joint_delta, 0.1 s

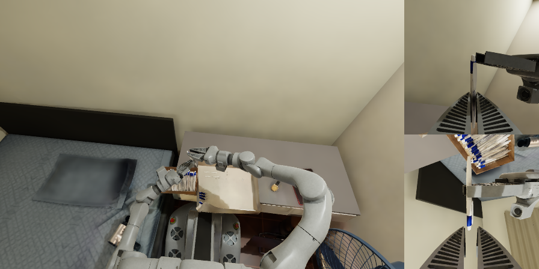R joints 35 -37 -145 -104 -75 -17 -19, 591 108 320, 33 87 -36, -92 38 7, 22. L joints 91 27 2 -96 -56 10 -45, 580 97 241, 66 -73 20, -71 -51 49, 9. Camera -45 3 1295, 62 4 -78, 9 -100 1

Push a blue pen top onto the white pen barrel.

R542491508488520531490502 L500500500500500500500494
